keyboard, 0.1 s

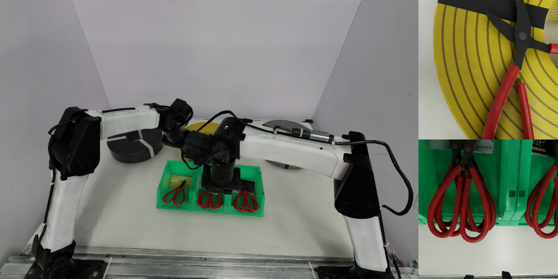R 36 511 358, 0 98 18, 100 2 -8, 17. L -112 563 620, 11 89 44, 97 1 -26, 8. Camera 662, 1 65 76, 100 -1 0

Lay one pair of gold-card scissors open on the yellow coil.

R> x1 L> z15
